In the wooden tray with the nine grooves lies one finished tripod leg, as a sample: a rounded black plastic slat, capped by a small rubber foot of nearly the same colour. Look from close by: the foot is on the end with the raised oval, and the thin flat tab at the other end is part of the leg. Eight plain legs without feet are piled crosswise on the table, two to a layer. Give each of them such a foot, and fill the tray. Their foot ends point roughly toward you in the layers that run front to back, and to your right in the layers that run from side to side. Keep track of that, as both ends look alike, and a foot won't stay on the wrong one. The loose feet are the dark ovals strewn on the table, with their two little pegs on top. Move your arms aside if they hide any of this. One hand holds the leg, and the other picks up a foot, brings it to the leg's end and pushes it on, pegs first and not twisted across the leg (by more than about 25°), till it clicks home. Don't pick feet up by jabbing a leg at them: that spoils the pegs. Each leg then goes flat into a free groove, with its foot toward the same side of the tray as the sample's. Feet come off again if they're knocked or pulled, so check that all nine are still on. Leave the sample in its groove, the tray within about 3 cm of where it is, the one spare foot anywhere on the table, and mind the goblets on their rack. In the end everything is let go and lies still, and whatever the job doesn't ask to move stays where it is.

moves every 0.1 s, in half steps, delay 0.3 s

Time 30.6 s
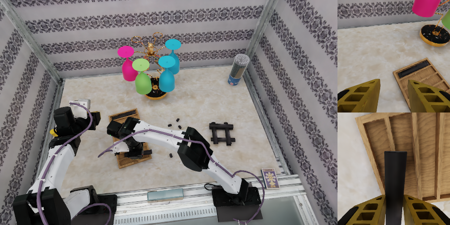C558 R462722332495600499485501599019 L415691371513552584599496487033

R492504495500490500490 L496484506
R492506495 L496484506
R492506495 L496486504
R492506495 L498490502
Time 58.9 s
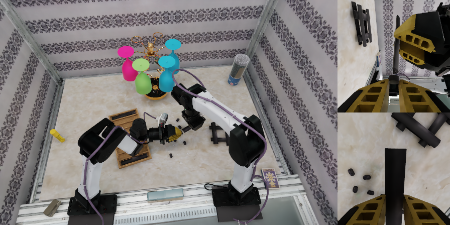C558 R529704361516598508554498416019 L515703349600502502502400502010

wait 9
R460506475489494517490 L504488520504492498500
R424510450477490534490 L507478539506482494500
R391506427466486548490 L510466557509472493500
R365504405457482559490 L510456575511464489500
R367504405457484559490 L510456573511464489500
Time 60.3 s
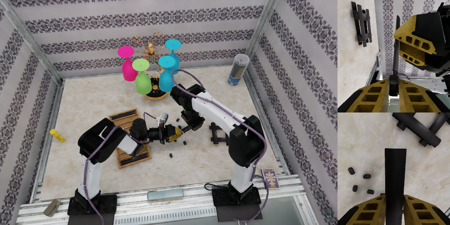C558 R528704360516598508555498416019 L515703349600502502502400502010

R369504407457484559490 L510456573511464489500
R371504408457484559490 L510456573511464489500
R371504408457484557490 L510456573511464489500
R413506439473490540490 L508470551509476493500
R456506472486496521490 L504484528504488496500
R475506484491498513490 L503488518504492498500
R492504495496500506490 L501494508502498498500
R490504493496500506490 L501492510
R489504493496500506490 L501492510
R489504493496500506490 L501492510
R489504493496500506490 L501492510
R489504493496498506490 L501492510
R489504493496498506490 L501494510
R489504493496500506490 L501492510
R489504493496500506490 L501494508
R489504493496500506490 L501494508
R489504493496500506490 L502494506
R489504493496500506490 L502494506
R489504493496498506490 L502494506
R489504493496498506490 L502494506
R489504493496500506490 L502494506
R489504493496500506490 L502494506
R489504493496500506490 L502494506
R489504493496498506490 L502494506
R489504493496498506490 L502494506
R489504493496500506490 L502494506500498498525
R489504493496500506490 L502494506500496498525
R489504493495500508490 L502500504498496502515
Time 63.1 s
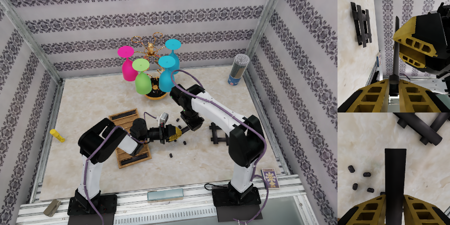C558 R528704360515599508555498417019 L515703350600502502502400501010

R496502498 L496516496492498505500
R513502511 L493520491492502505500
R519500514505502492490 L493520489492502505500
R521500514507502492490 L489518485492504505500
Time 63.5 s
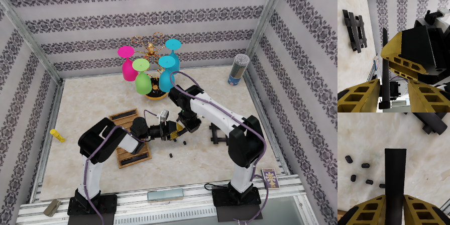C558 R524704357509600504557498418019 L516700352600498505499400497034

R523500514506502494490 L487516481494506506500
R529500514506500494490 L477514488494504506500
R535502511504498496490 L468510494494502506500
R516500501504474496490 L441514505497490510500
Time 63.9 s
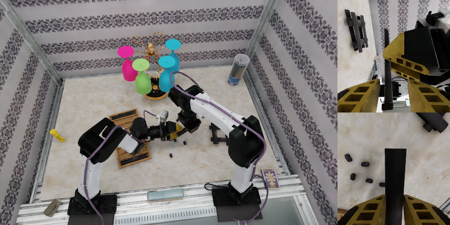C558 R523704357509600504556498417019 L515701351600499505500400498034

R492498495504452498490 L423512514503478514500
R447496486504414500490 L384502519522464526500
R414500475502386502490 L357494527539452537500
R388506467502366502490 L331492531554444552500
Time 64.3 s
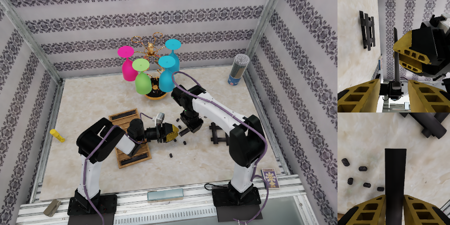C558 R526706358509600503560497420019 L510706352599505509504400504034

R378512472500360504490 L321500532557442563500
R373520478500356504490 L317508528556446577500
R371528480500354502490 L317516526549450586500
R371530476502352502490 L316512524542454598500
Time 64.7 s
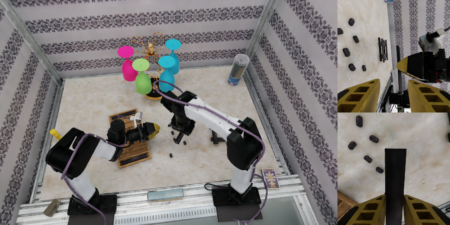C558 R514706352505600507593498462019 L486702356592516536521403490034

R370530474504350504490 L316514522534458603500
R370532472506350506490 L316510522521464610500
R372536472506350506490 L317490530517468612500
R370540472508350507490 L331468535513478609500
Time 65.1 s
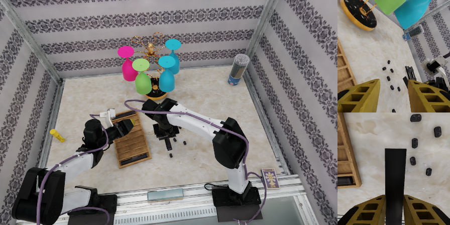C558 R494709347499600506594499533019 L456697362565530569560424476034

R370542470508350507490 L343460532510484605500
R370546472511354509490 L386466521503494585500
R371548476513360511490 L421476516501500564500
R401552482511388509490 L459494507497504540500
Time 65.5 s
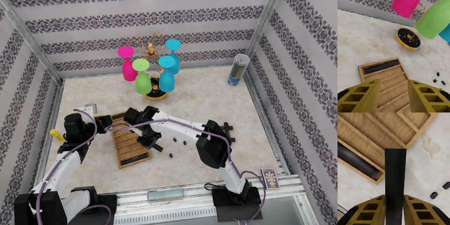C558 R478714342494600505556499583019 L431694368533545583591461485034

R427556486510414507490 L480498502498504524500
R460550493506446504490 L492492503499504512500
R476544496502468502490 L494484506502502506500
R480532498500482504490 L496482506
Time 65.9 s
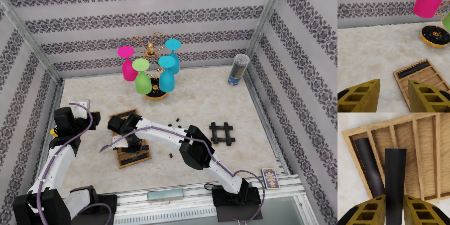C558 R460720338487599503492496600019 L415690371512551585599495489034

R486530495498490502490 L495480508
R488530495496494502490 L498484506
R490530493 L498490504
R492530493
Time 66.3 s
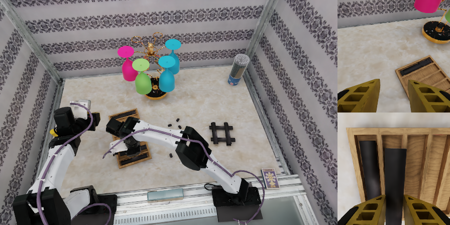C558 R457724337487599503471493595019 L415691371511553584599499488034

R492530493
R496528494
R498520496
R500508496
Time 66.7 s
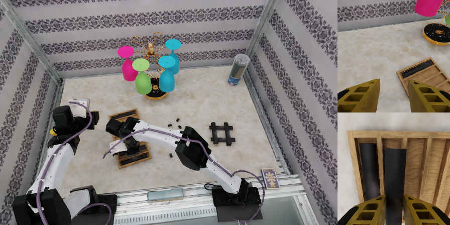C558 R456725337485599503470493595019 L414689371510552584599500488034

hold
hold
R500496500
R500496500
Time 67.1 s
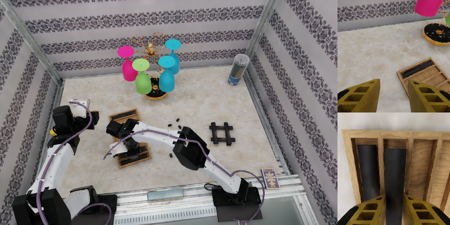C558 R456728337486599501469495595019 L414689371510553584599500488034

R500496500
R500496500
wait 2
R500496500
R500496500
R498496500502500500514
R498496500502500500511
R498496500502500500510
R500496502
R500496504
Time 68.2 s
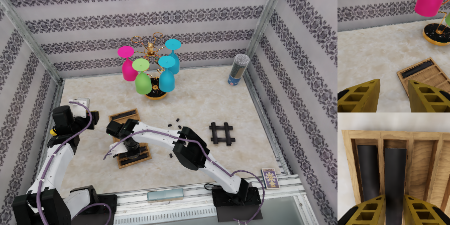C558 R456729337486599501469495595024 L414689371510552584599500488034

R500496504
R500496504
R500496504
R500496504
R500496504
R500496504
R500496504
R500496504
R498496502
R498496502
R498496502
hold
R498496502
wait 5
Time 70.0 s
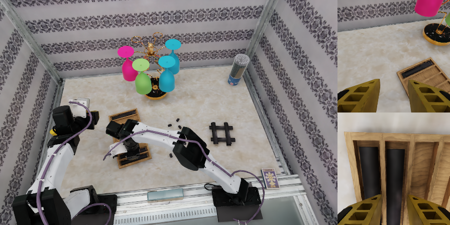C558 R455728336486599501468495595029 L414689371510552584599500488034

hold
R506494498498500498508
R512486495496500494508
R512468501500500498505 L538510481494522496500
R514454505502500500500 L573522462487544491500
R549454514502502496500 L623518441487576493500
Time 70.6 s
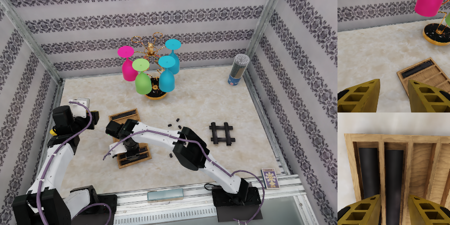C558 R455728336485599501468494595032 L414689371510552584599500488034

R577444520502504496500 L656508426490600497500
R628450532503506492500 L685494420502618500500
R659468541503508490500 L695488415510626499500
R671494544501506488500 L687500414510622497500
